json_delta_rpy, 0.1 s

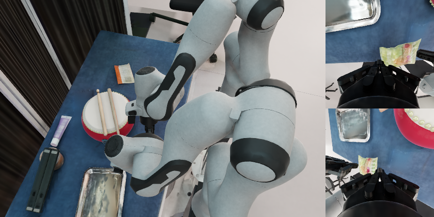R 293 80 95, -14 40 -91, 28 -86 -42, 1. L 253 207 87, -28 -12 -95, 6 -99 11, 1. Camera 126 499 1139, 13 -48 -86, -96 -27 0

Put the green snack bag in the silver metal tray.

{"right": {"position": {"x": 0.7, "y": 8.8, "z": 0.7}, "rotation": {"roll": -0.2, "pitch": 0.0, "yaw": -0.4}, "grip": 0.00}, "left": {"position": {"x": 1.5, "y": 9.3, "z": 0.4}, "rotation": {"roll": 0.0, "pitch": 0.0, "yaw": -0.1}, "grip": 0.00}}
